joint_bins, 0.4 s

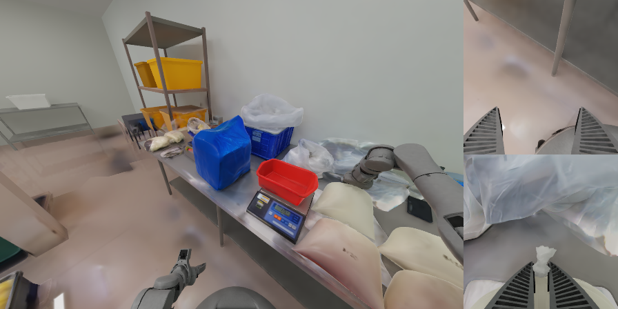R joints -19 -54 -3 -68 99 -62 -59, 597 -634 81, 39 -32 -86, -65 -76 -2, 21. L joints 84 0 0 -113 0 48 0, 344 232 -227, 51 1 -86, 0 -100 -1, 119. Base. Camera 50 25 623, 86 1 -51, 1 -100 0

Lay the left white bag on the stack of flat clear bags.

130 118 111 127 144 137 126 21 128 128 128 128 128 128 128 253 128 128 128
